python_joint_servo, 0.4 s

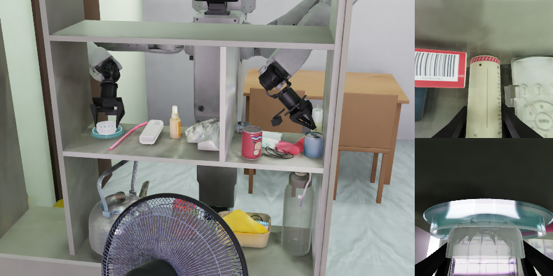R joints -86 -83 92 125 69 34 38, 559 -323 438, 68 12 -72, -18 98 -2, 68. L joints -38 140 23 -117 -5 45 80, 525 382 465, 17 70 -69, -97 24 0, 34. Camera 2165 284 1066, -92 -14 -37, -16 99 0
right.servo_j([-1.497, -1.457, 1.601, 2.173, 1.197, 0.597, 0.656])
right.gripper.move(0.068)
left.servo_j([-0.657, 2.443, 0.394, -2.037, -0.086, 0.794, 1.402])
left.gripper.move(0.034)

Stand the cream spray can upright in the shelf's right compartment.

right.gripper.move(0.057)
left.servo_j([-0.645, 2.452, 0.379, -2.038, -0.057, 0.798, 1.387])
left.gripper.move(0.022)
